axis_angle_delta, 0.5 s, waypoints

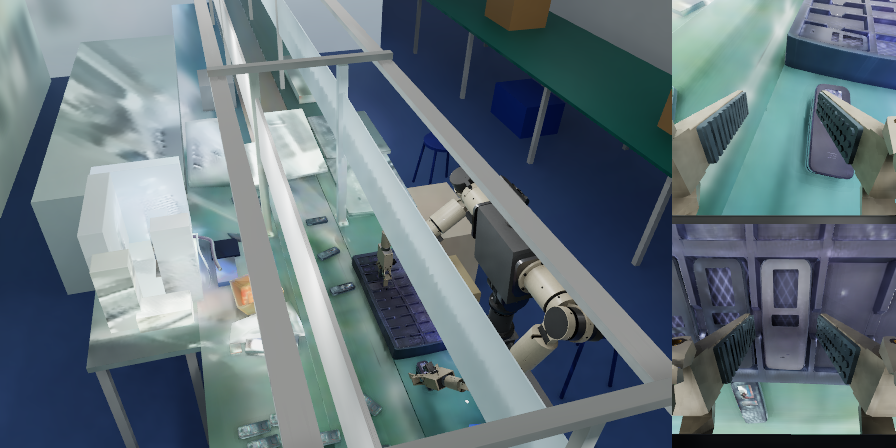R 409 -300 67, 1 0 -100, -5 100 0, 51. L 443 234 89, 22 -75 -62, -96 -28 0, 56. Camera 1052 1438 1777, -19 -77 -60, -97 24 0

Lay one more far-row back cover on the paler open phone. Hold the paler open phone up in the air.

right position: 0.0 0.0 0.0; gripper: 5.2
left position: 11.6 1.7 -2.4; rotation: 0.27 0.25 0.93 9.9; gripper: 5.7
